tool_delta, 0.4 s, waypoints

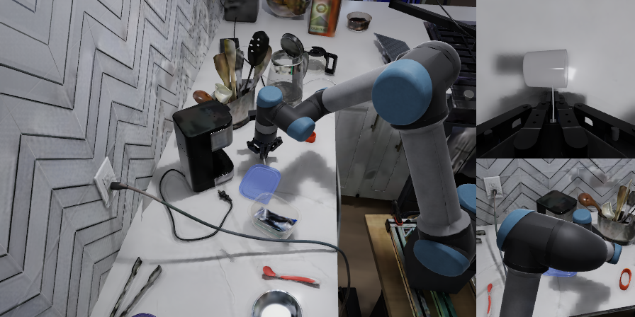R 82 952 961, -2 99 14, 98 -1 19, 3. Camera 976, -1 71 70, 100 1 0

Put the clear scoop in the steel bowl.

R406486379498491463497
